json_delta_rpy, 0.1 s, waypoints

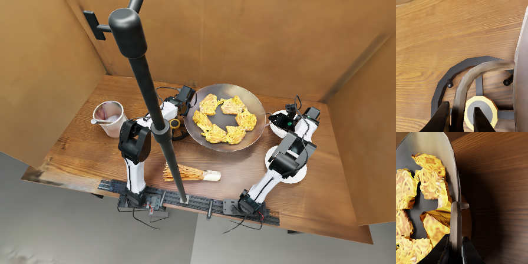R 422 -388 175, 65 52 -55, 5 -75 -66, 8. L 477 107 175, 65 27 -71, -5 -92 -39, 16. Camera -164 -45 984, 51 3 -86, 6 -100 0

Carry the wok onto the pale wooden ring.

{"right": {"position": {"x": -1.3, "y": -1.8, "z": -3.2}, "rotation": {"roll": 1.0, "pitch": -0.1, "yaw": -1.0}, "grip": 0.00}, "left": {"position": {"x": -4.1, "y": -2.4, "z": -3.5}, "rotation": {"roll": 0.6, "pitch": 1.3, "yaw": -2.0}, "grip": 0.00}}
